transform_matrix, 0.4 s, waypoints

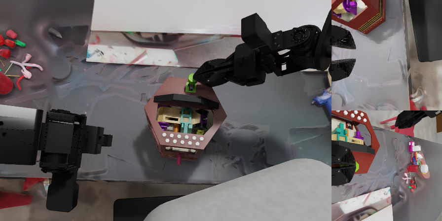R 443 -37 279, 12 75 -65, 99 -16 -1, 0. L 310 214 224, 20 -5 -98, 17 99 -1, 18. Camera 151 56 914, 31 -2 -95, -5 -100 0
right matrix: 0.112 0.987 0.116 0.443 0.640 -0.161 0.751 -0.037 0.760 -0.010 -0.650 0.279; gripper: 0.000
left matrix: -0.965 0.172 0.200 0.310 0.166 0.985 -0.046 0.214 -0.205 -0.011 -0.979 0.224; gripper: 0.018

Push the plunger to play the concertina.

right matrix: 0.100 0.987 0.125 0.447 0.628 -0.160 0.762 -0.033 0.772 0.002 -0.636 0.288
